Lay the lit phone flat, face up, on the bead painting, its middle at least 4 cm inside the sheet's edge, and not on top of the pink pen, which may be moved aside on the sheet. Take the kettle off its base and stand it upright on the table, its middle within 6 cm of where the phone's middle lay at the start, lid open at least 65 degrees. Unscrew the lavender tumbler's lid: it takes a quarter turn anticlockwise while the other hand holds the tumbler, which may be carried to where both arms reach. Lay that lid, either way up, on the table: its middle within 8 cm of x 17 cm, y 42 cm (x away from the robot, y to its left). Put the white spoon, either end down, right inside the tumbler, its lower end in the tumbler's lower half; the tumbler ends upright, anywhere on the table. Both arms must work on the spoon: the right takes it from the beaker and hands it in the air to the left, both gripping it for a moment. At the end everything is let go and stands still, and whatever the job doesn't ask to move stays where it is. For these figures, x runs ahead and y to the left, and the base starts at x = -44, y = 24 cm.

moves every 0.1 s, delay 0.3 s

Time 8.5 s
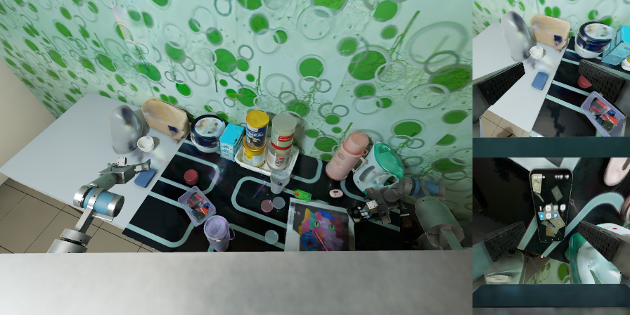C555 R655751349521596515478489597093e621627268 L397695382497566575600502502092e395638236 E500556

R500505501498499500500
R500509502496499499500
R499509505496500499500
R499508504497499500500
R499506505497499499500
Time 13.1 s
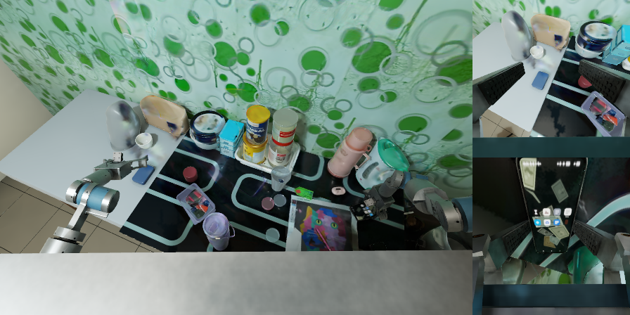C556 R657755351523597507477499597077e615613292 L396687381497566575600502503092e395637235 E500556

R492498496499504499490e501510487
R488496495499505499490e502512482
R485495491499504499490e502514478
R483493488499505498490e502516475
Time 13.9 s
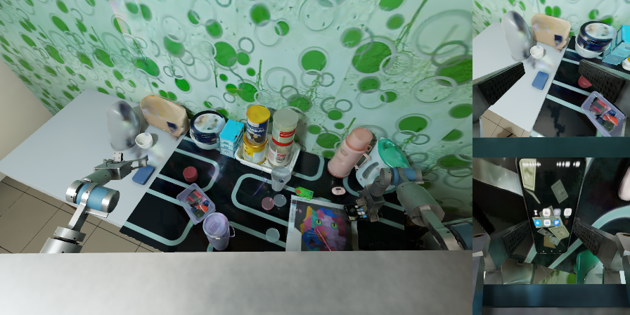C556 R647752347525597502490500599077e617622279 L396687381497566575600502503092e395637235 E500556

R472487469499506496490e503511473
R472485467499506497490e503510473
R472484466500505497490e503509472
R473483464501505496490e504508472
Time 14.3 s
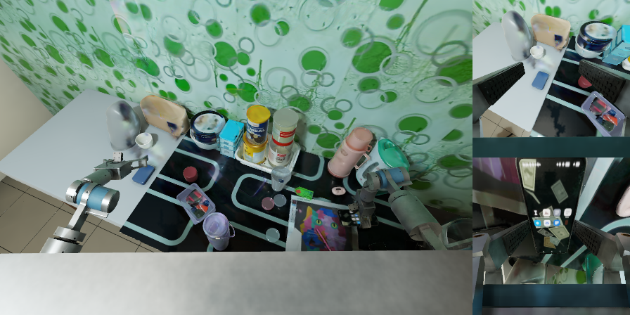C556 R636747337529596499499501600077e619628268 L396687381497566575600502503092e395637235 E500556

R475483464501505497490e503506474
R478484466500504497490e503505477
R480484468501504497490e502504480
R483485472501504498490e503503482
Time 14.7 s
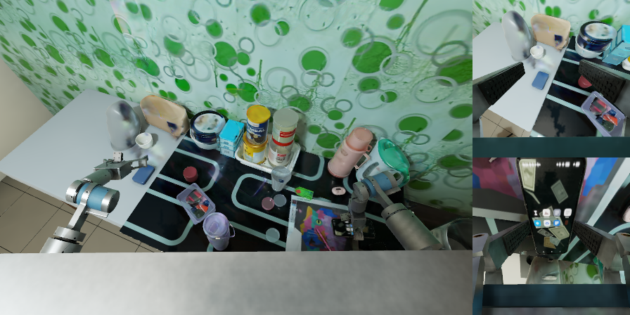C556 R623740320534594497509500600077e620632255 L396687381497566575600502503092e395637235 E500556

R487488476501503499490e502502485
R490491483501502499490e501501489
R495495490e500501494
R498497496e500501498
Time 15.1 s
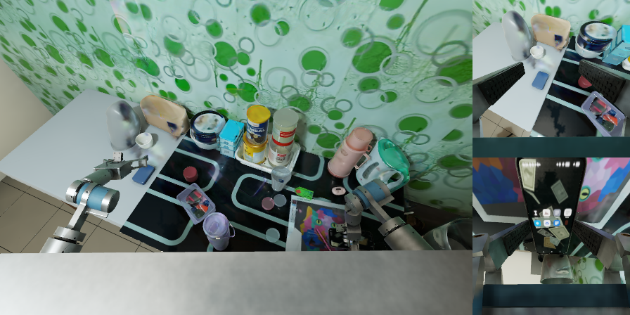C556 R616734310536593496514499599077e621633249 L396687381497566575600502503092e395637235 E500556

R500499499
hold
hold
hold
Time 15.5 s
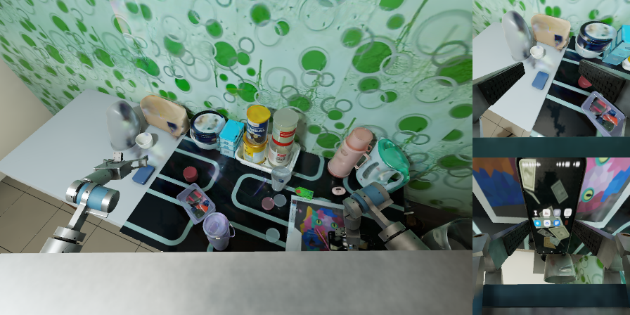C556 R614733307537593496515498599077e621633245 L396687381497566575600502503092e395637235 E500556

R483515486501501502490e495503492
R445549454501503507490e485508476
R416569424500505512490e478509464
R429551434499504511490e482506470
R467521468499501506490e492502485
R493504493
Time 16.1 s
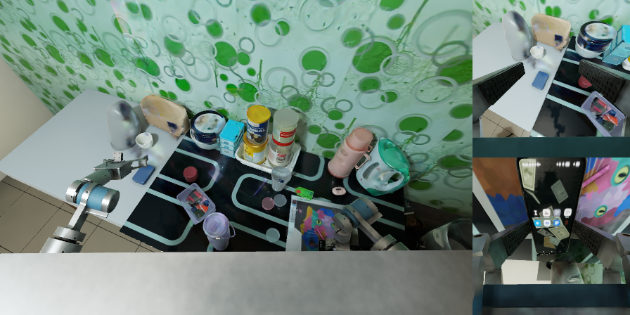C556 R596749290528596496521498598077e618635240 L396687381497566575600502503092e395637235 E500556

hold
hold
hold
R500500500500500500517
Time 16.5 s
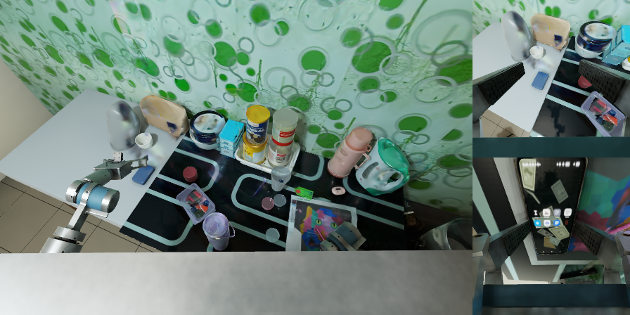C556 R587755281523597494523501597077e614636234 L396687381497566575600502503092e395637235 E500556

R500499500500500500517
R500493500500500500514
R500488500
R500486500
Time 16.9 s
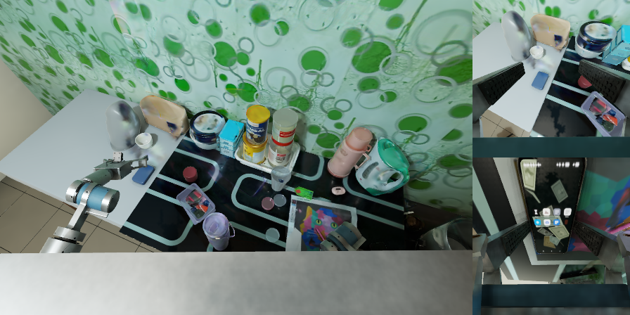C556 R586755281523597494523500597089e615636234 L396687381497566575600502503092e395637235 E500556

R500486500
R501487499
R501494499
hold
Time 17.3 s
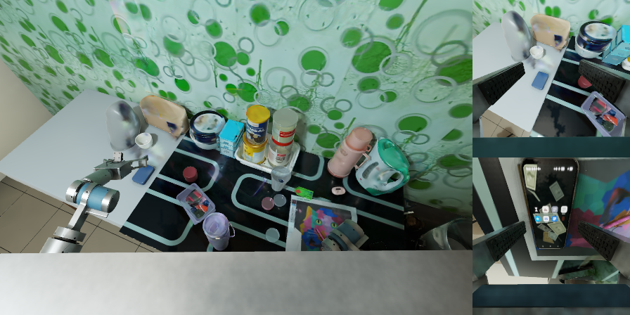C556 R587750281523597495522500597092e616636233 L396687381497566575600502503092e395637235 E500556

hold
hold
L508501500499502500500e500500502
L530503501497507500500e501500510
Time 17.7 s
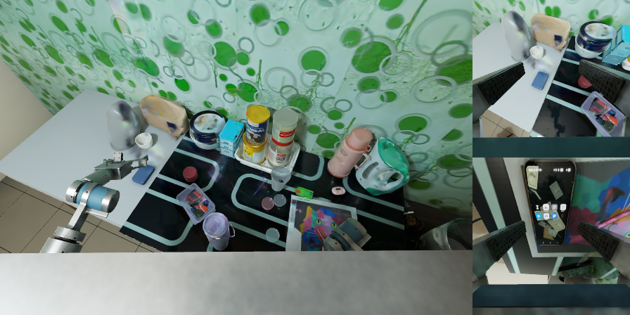C556 R587747281523597495522500598092e617635233 L396687381497566575600502503092e395637236 E500556

L559504500494514501500e502500520
L585504495491522502500e503499530
L601502486489528504500e505497537
L612499472488535506500e506494543
L612497455489541510500e507491545
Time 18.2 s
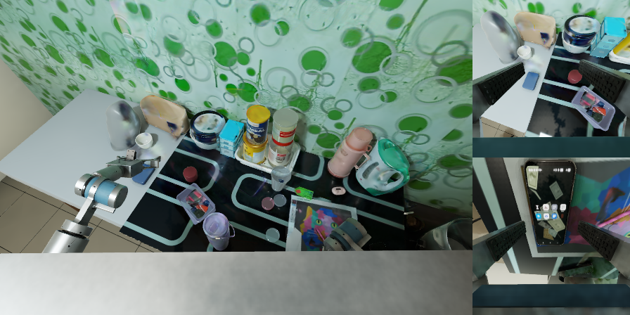C556 R587747281523597495522500598092e617635233 L420688380511572568598503481092e396636244 E500556

L600496439489545513500e508488547
L579497427490547516500e509485547
L552497423492547519500e509483544
L528499422492547521500e510480543
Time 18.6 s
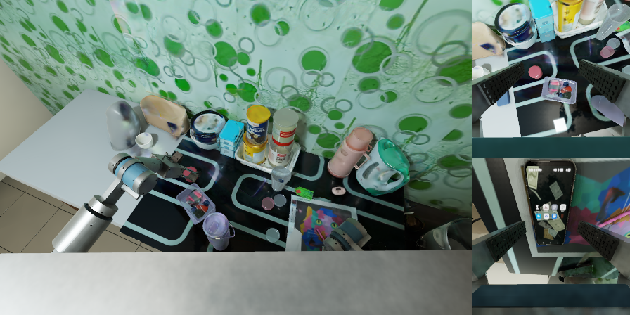C556 R587747281523597495522500597092e617635233 L466689361532586540569508428092e398633261 E500556

L504499431494544522500e509480538
L487498443495538521500e508481532
L479497458496531518500e507483525
L478497472497523514500e505487518
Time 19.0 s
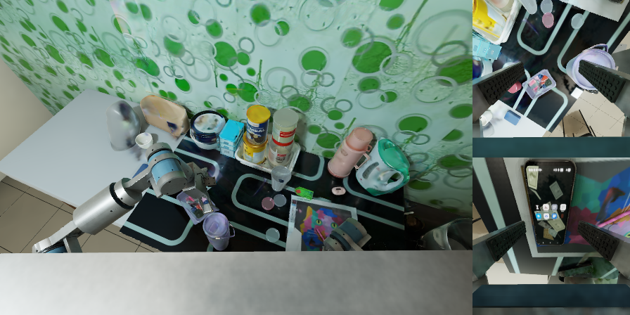C556 R587747281523597495522500597092e617635233 L480688329520598509502508400092e402626278 E500556

L485498485498513509500e504492511
L494499495499505503500e502497504
hold
hold
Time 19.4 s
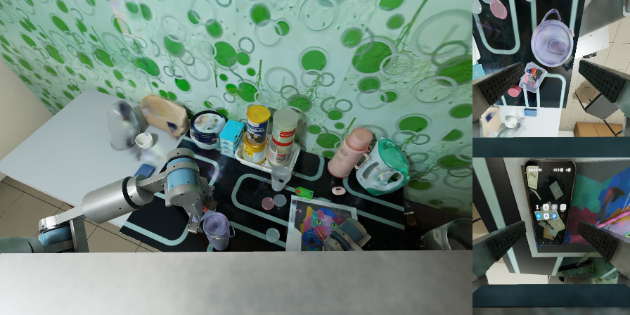C556 R587747281523597495522500597092e617635233 L472687315500600500467500406092e404620287 E500556

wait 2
R499500500498499501500e500500503
R495498502493497506500e503500511
R488494506489495513500e506498518
R482487512488494518500e509497524
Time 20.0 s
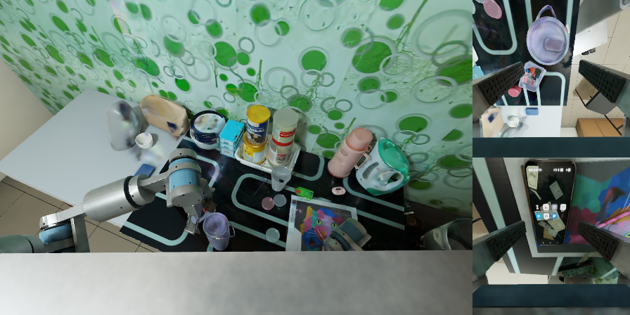C556 R586747281522597494521501598092e617635234 L472687315500600500466500406092e404620288 E500556

R476480518490494521500e509496525
R476478522493495520500e507496522
R484484517496497514500e505497515
R494493508499499506500e502499506
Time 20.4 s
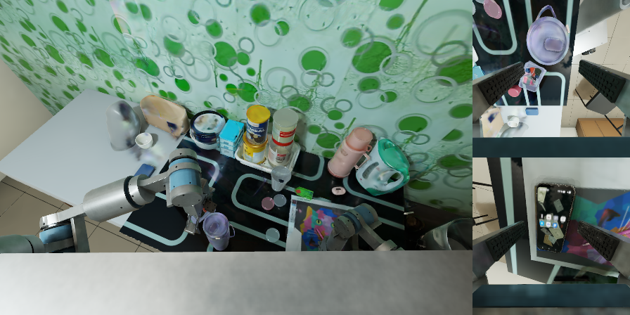C556 R580743284504598480511519598092e619634240 L472687315500600500466500406092e404620288 E500556

R499498502
hold
hold
hold
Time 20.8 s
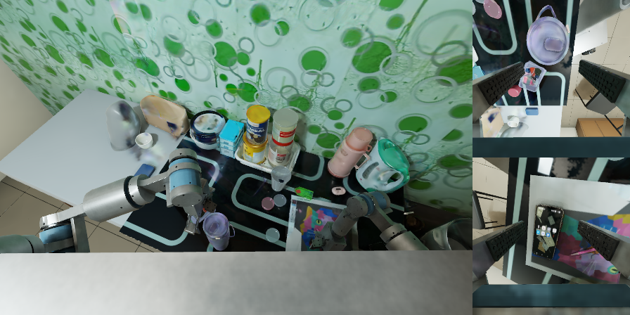C556 R575738289489596476504525597092e621633245 L472687315500600500466500406092e404620288 E500556

R496501500499500501500e498501501
R486502500499499505500e495501504
R473504500498497509500e492502507
R460505502497496513500e486503512
R449504505497495517500e482503515
R442502507498496520500e480502517
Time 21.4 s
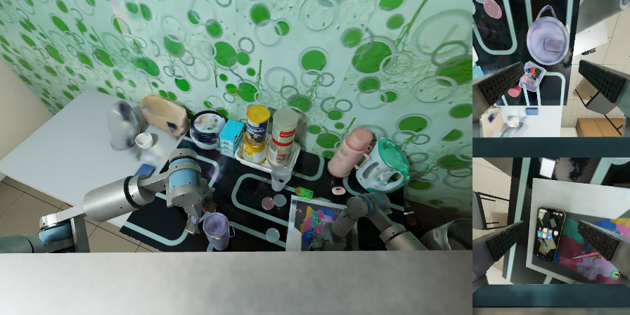C556 R572739289485595474501527596092e620634246 L472687315500600500466500406092e404620288 E500556

R436499511499497522500e478502518
R434496515501498522500e475501520
R434493521503499522500e474500520
R437492524504501521500e473498521
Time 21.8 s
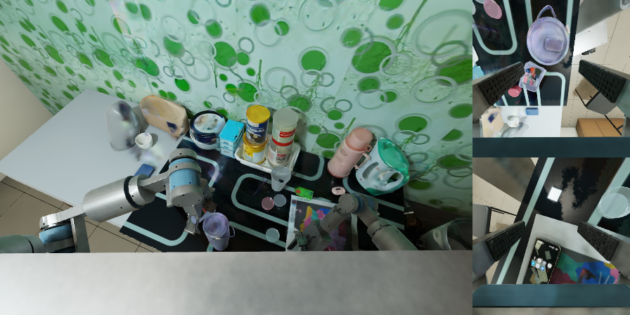C556 R550740291463587469487529595092e612634252 L472687315500600500466500406092e404620288 E500556

R442491526505503519500e474497520
R448491527505504517500e474496520
R456492528506504514500e475495519
R464494527506505512500e477494516
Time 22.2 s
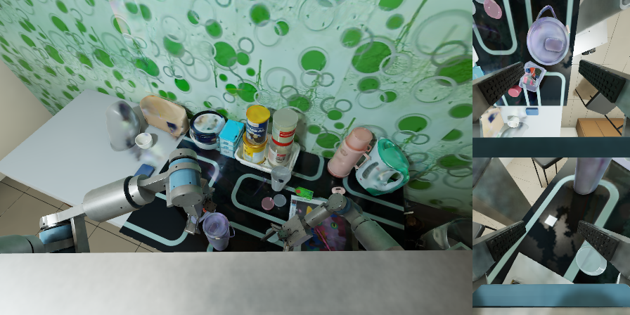C556 R520737300435571473478517596092e600634261 L472687315500600500466500406092e404620288 E500556

R472496524506505509500e480495513
R479498520505504506500e485495510
R485499515504503504500e489496508
R492499510502502502500e494498503
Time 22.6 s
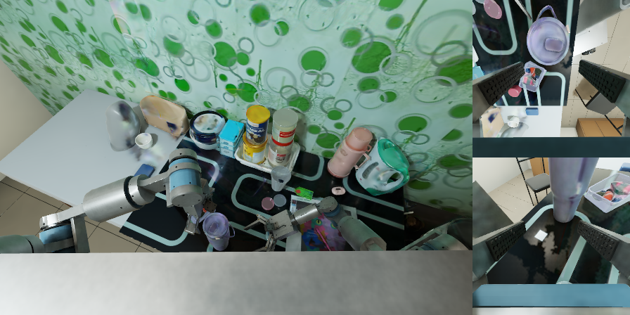C556 R506736309423561482481505598092e592632267 L472687315500600500466500406092e404620288 E500556

R497499504e498500501
hold
hold
hold
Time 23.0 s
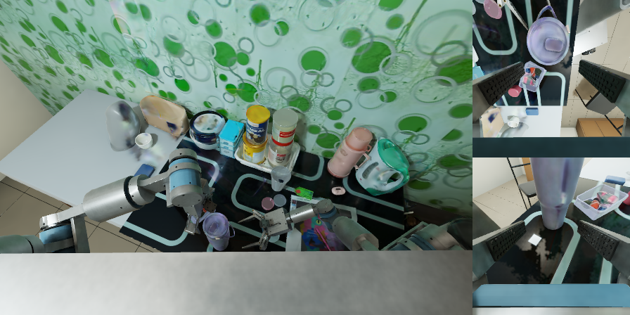C556 R501735315419558487485500599092e587630271 L472687315500600500466500406092e404620288 E500556

hold
R494502500500500504500 L500504501
R488504500499500508500 L501509502
R483500502498501510500 L501510502e514528490
R486502504499500508500 L500510502e518535487
R489506501498499508500 L501511500
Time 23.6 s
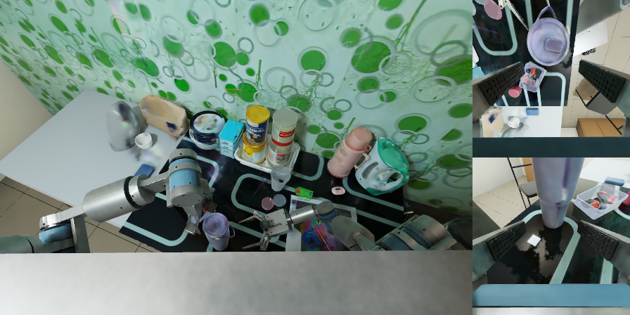C556 R500736315417555488484499599092e583629275 L472688315500600500466500406092e405621287 E500556

R488505500499501507500 L502511501
R492505500499499507500 L501507501e514527496
R492505501499499507500 L501508500e516528494
R492505500499499507500 L502509499
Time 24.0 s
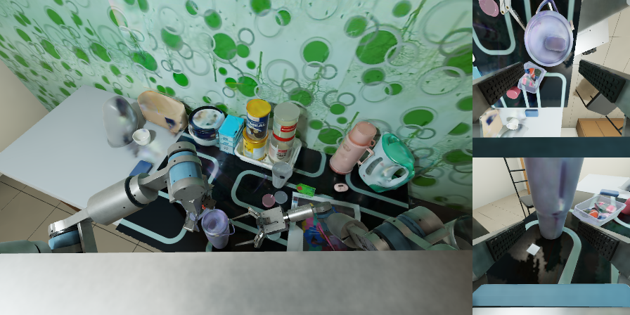C555 R495734314411543488487499599092e581632278 L474690315499600499465499406092e412630284 E500556

R490505500499499506500 L501508500
R488506500499500506500 L502508500
R487507500499500506500 L502509499
R488506499499500506500 L502508499e512522501
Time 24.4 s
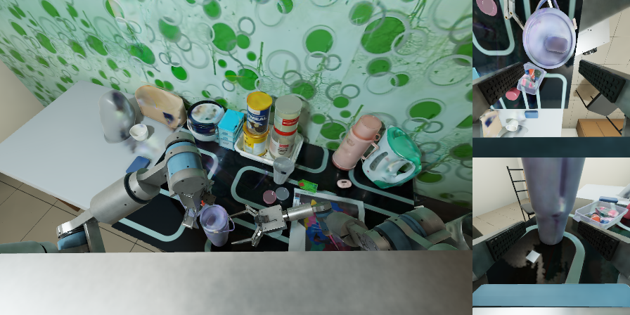C556 R491722311407536488487499599092e579628276 L473680313499600499465499406092e414626282 E500556

R489505499499500505500 L502508500e511520501
R493504500500500503500 L501506500
R493503499 L501504499
R492502499 L502503499
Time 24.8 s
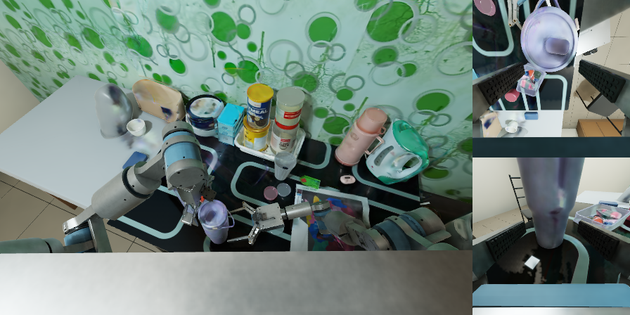C556 R484714314405528487487500599092e576626280 L472672315499600499465499406092e416624286 E500556

R491502499 L502503500
R492503499 L501503500
R494502499 L501502499
R494502499 L501502499
